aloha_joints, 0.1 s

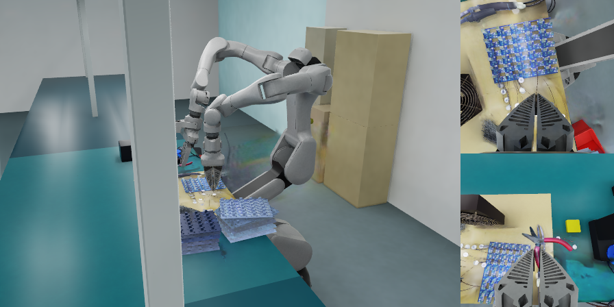R joints 32 -34 -138 -105 163 -15 -45, 542 -137 81, 27 0 -96, -2 -100 -1, 13. L joints -13 34 116 -108 -30 51 -52, 464 102 40, 0 0 -100, -97 26 0, 2. Camera 961 1687 809, -32 -88 -34, -94 34 0
[-0.219, 0.600, 2.024, -1.877, -0.518, 0.882, -0.912, 0.01, 0.551, -0.588, -2.415, -1.833, 2.846, -0.257, -0.780, 0.11]

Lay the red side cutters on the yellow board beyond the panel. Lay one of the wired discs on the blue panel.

[-0.204, 0.576, 2.000, -1.879, -0.543, 0.929, -0.895, 0.02, 0.491, -0.536, -2.368, -1.713, 2.859, -0.316, -0.787, 0.00]
